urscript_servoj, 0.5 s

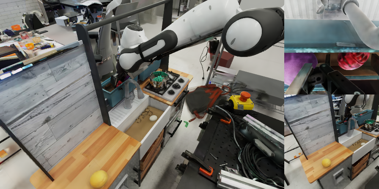R joints -10 72 12 -56 -7 146 -9, 849 -24 146, 32 9 -94, -11 99 5, 72. Camera 299 471 686, 46 -60 -65, -79 -61 0
servoj([-0.1696, 1.2636, 0.2028, -0.9714, -0.1247, 2.5505, -0.1563])
rq_move(48)

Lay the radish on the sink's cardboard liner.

servoj([-0.1715, 1.2642, 0.2073, -0.9729, -0.1237, 2.5518, -0.1581])
rq_move(47)
